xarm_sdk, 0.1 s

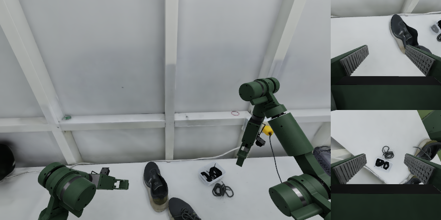R 582 -340 267, 0 0 -100, -77 64 0, 85. L 501 200 197, 47 -17 -86, -12 -98 13, 85. Base. Head 0 32. Camera 106 -1 811, 85 0 -52, 0 -100 0
right.set_servo_cartesian([582.0, -339.6, 267.2, -179.8, 0.0, -129.8])
right.set_gripper_position(850)
left.set_servo_cartesian([501.3, 200.0, 196.6, 171.5, -29.1, -2.7])
left.set_gripper_position(850)
base.move(0.0, 0.0, 0.0)
head.move(0.0, 31.8)

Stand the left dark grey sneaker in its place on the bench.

right.set_servo_cartesian([581.9, -339.5, 267.4, -179.8, 0.1, -129.8])
left.set_servo_cartesian([501.2, 199.9, 196.4, 171.5, -29.1, -2.8])
base.move(10.1, 2.6, 0.0)
